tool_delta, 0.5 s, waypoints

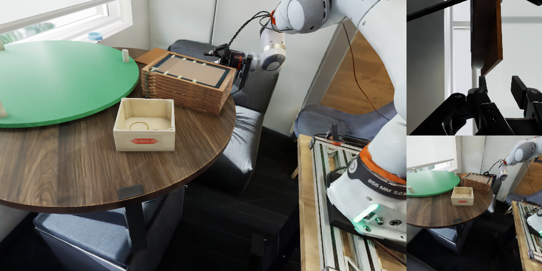R 57 386 967, -99 -1 -13, 1 -100 0, 36. Camera 391, 8 65 76, 99 -12 0

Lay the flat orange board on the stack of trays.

R512499521501499501501
